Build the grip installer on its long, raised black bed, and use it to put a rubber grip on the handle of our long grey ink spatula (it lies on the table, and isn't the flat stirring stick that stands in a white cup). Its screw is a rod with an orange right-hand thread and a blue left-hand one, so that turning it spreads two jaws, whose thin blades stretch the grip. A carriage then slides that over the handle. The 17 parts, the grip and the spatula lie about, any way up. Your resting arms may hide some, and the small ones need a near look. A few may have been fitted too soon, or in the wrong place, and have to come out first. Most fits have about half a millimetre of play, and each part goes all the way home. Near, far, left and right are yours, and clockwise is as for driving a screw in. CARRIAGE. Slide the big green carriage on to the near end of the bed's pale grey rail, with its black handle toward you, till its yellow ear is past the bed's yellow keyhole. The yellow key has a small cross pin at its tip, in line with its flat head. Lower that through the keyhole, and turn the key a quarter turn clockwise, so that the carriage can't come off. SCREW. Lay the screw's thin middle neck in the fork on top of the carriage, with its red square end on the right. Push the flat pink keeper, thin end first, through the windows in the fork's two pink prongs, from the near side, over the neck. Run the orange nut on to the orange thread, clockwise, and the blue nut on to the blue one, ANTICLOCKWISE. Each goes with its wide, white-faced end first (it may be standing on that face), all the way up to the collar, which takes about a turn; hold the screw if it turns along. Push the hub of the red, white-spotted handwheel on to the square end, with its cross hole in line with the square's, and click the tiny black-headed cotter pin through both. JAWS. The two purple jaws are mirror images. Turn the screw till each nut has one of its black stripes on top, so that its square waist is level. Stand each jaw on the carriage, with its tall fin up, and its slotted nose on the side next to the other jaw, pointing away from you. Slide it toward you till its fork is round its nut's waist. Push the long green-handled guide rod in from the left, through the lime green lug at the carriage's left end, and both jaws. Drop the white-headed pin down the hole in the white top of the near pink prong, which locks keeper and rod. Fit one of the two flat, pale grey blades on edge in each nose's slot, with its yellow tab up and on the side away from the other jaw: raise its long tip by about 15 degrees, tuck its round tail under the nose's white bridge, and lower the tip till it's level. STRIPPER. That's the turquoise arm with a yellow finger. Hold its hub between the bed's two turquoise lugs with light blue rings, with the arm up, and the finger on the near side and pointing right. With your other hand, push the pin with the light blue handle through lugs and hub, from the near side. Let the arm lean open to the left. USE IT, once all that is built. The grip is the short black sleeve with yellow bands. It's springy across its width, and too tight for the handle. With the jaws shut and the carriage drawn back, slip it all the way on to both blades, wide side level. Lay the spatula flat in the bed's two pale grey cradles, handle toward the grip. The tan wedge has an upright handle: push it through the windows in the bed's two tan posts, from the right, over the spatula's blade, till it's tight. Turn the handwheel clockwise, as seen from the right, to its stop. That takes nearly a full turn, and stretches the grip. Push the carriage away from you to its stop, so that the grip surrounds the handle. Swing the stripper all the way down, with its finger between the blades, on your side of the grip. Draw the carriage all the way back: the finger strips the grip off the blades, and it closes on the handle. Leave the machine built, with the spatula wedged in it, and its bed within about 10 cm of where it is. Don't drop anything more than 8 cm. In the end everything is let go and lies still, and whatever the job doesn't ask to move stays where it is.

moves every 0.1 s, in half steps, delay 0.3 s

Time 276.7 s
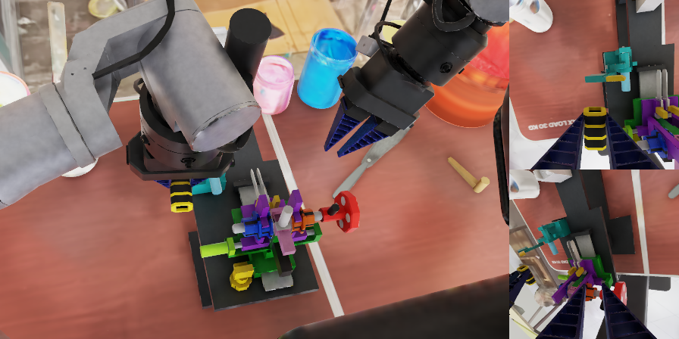C557 R551644351450585484587549494023e635586328 L498649339496597525599501514028e450589286

R566472507487520529500 L553550608500492502490
R544478505490514519500 L540566591500490500490
R532486505493510511500e515512477 L534566578500490500490
R514490502497504508500e505512489 L517564526500494502490
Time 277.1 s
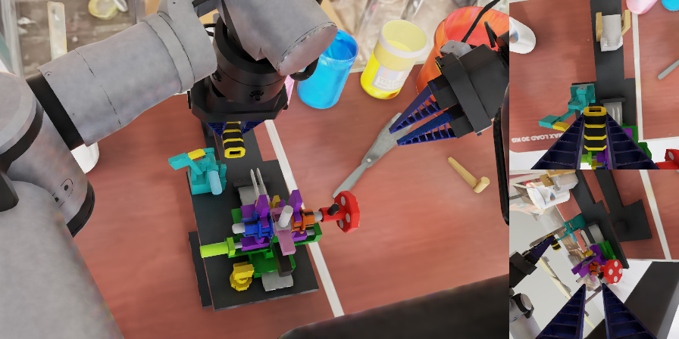C557 R569634351424564485565571472023e655586312 L513649361496597525599500517028e470586301

R504496500 L506558481500494502490
L501544470
L503528476
L499512488
